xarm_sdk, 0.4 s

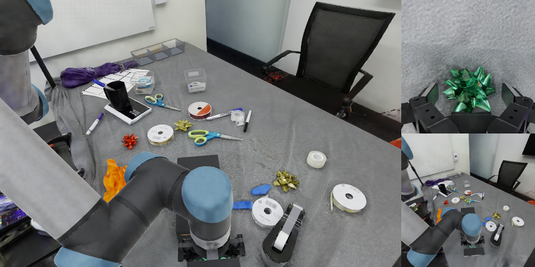R 383 -559 20, 0 0 -100, -85 53 0, 85. Camera 271 -725 601, 40 63 -67, 82 -58 -5
arm.set_servo_cartesian([383.4, -558.6, 19.9, -179.9, 0.4, -121.8])
arm.set_gripper_position(848)

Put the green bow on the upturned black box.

arm.set_servo_cartesian([383.4, -558.7, 20.1, -179.9, 0.3, -121.8])
arm.set_gripper_position(450)
